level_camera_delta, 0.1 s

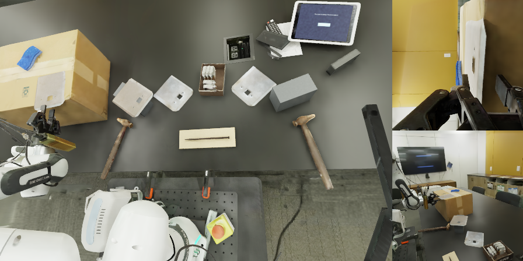R -764 691 332, -14 6 99, 1 100 -6, 39. Camera 954, -19 94 28, 98 20 0

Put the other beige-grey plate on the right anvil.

R498500512505501500499
